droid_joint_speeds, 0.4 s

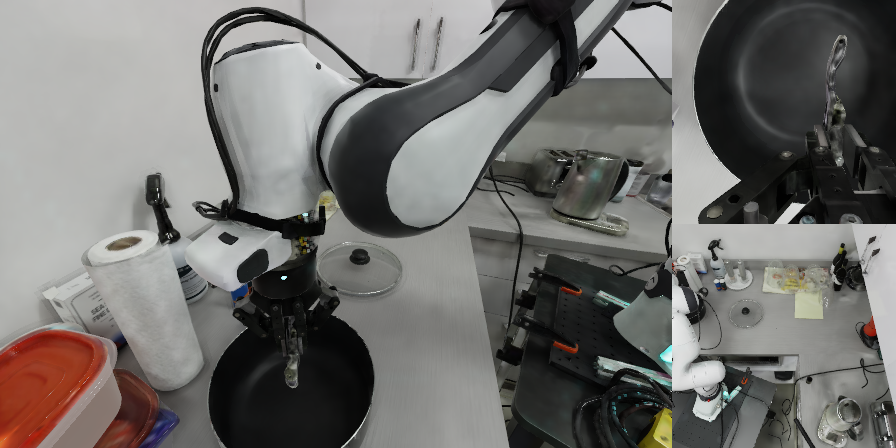R joints 33 33 16 -100 -12 131 -83, 454 484 172, 0 0 -100, -67 -74 0, 16. Camera 253 641 494, 55 -68 -48, -78 -63 1

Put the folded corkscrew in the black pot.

[0.04, 0.24, -0.07, 0.01, -0.07, 0.23, 0.04, 1.00]
